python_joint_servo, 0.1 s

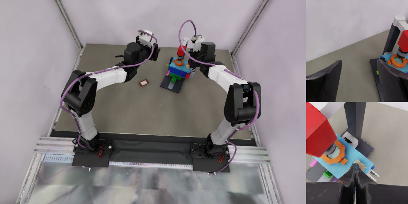R joints 11 96 70 -2 -6 -4, 482 -201 178, 83 26 -49, 30 -95 0, 0. L joints -32 104 71 33 -3 1, 486 15 265, 88 -48 0, -48 -88 0, 64. Camera -192 -1 869, 49 1 -87, 4 -100 2
right.servo_j([0.186, 1.676, 1.213, -0.036, -0.101, -0.074])
right.gripper.move(0.000)
left.servo_j([-0.559, 1.810, 1.239, 0.577, -0.060, 0.009])
left.gripper.move(0.064)

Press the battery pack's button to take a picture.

right.servo_j([0.183, 1.643, 1.306, -0.179, -0.110, -0.083])
